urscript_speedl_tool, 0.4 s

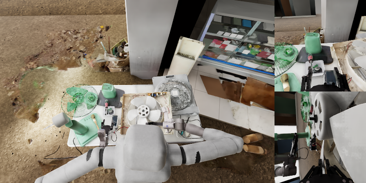R 86 1055 244, -90 42 12, 42 91 2, 9. L -230 1020 260, 4 20 98, 100 0 -4, 59. Camera 1195, 0 89 46, 100 0 0

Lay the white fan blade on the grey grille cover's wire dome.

speedl(in_tool([0.007, -0.119, -0.034, -0.01, 0.01, 0.00]), a=5) # right
rq_move(255) # right
speedl(in_tool([0.000, 0.000, 0.000, 0.00, 0.00, 0.00]), a=5) # left
rq_move(41) # left
